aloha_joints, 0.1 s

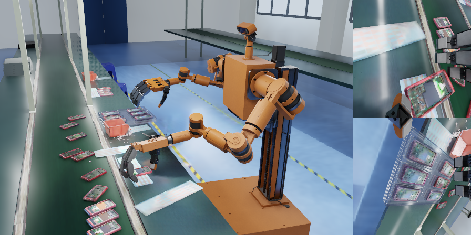R joints 74 -36 -57 -92 -49 -44 87, 459 -622 130, 1 -21 -98, -89 45 -11, 114, tips -129 -30 147, -227 -163 111, -205 -196 107, -177 -221 95. L joints -134 -68 -27 97 30 -69 120, 634 253 74, -23 14 -96, 61 79 -3, 87, tips -128 44 141, -197 161 110, -150 172 126, -122 195 114. Torso joints 468. Base. Camera 832 1686 872, -22 -91 -34, -97 23 0
[-2.344, -1.190, -0.469, 1.687, 0.526, -1.202, 2.095, 0.72, -0.128, 0.044, 0.141, -0.197, 0.161, 0.110, -0.150, 0.172, 0.126, -0.122, 0.195, 0.114, 1.299, -0.628, -0.987, -1.600, -0.847, -0.764, 1.513, 1.00, -0.129, -0.030, 0.147, -0.227, -0.163, 0.111, -0.205, -0.196, 0.107, -0.177, -0.221, 0.095, 0.468, 0.000, 0.000, 0.000]

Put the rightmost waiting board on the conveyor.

[-2.362, -1.090, -0.493, 1.681, 0.475, -1.123, 2.073, 0.71, -0.128, 0.044, 0.141, -0.197, 0.161, 0.111, -0.149, 0.172, 0.126, -0.122, 0.195, 0.114, 1.299, -0.628, -0.987, -1.600, -0.847, -0.764, 1.513, 1.00, -0.129, -0.030, 0.147, -0.226, -0.162, 0.111, -0.205, -0.196, 0.107, -0.176, -0.221, 0.095, 0.468, 0.000, 0.000, 0.000]
